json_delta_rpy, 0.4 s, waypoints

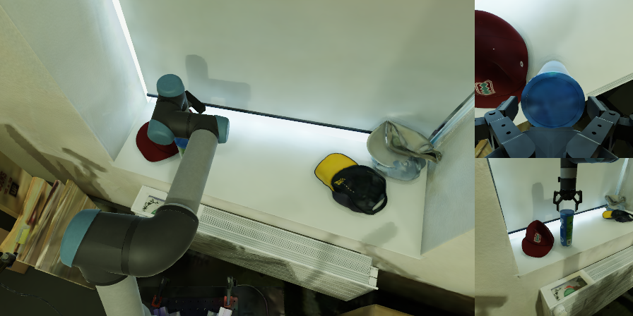R 654 31 221, 1 0 -100, -71 -71 -1, 85. Camera 5 -172 1293, 46 1 -89, 0 -100 -2

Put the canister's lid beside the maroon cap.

{"arm": {"position": {"x": -1.1, "y": 0.8, "z": -6.3}, "rotation": {"roll": 0.1, "pitch": 0.5, "yaw": 0.0}}}
